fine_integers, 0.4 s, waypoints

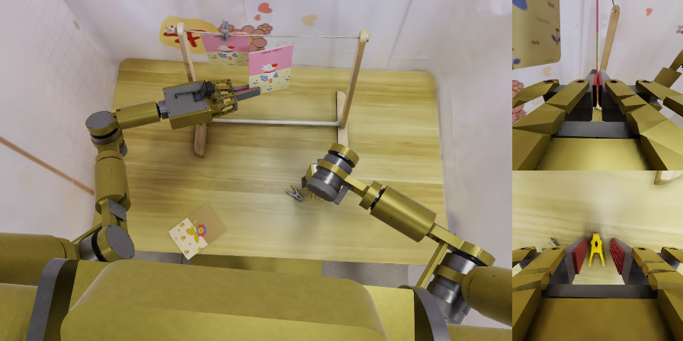R 370 -161 25, 7 1 -100, 14 -99 0, 35. L 511 35 303, 34 -94 -6, -91 -35 21, 1. Camera 66 -11 1170, 28 2 -96, 9 -100 0
36953,-16140,2474,-31264,-2278,-1085,3476,51050,3455,30266,15819,-8667,12757,135

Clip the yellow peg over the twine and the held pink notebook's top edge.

34984,-16422,2642,-30063,-2143,-7499,3576,51070,3466,30282,15818,-8672,12761,0
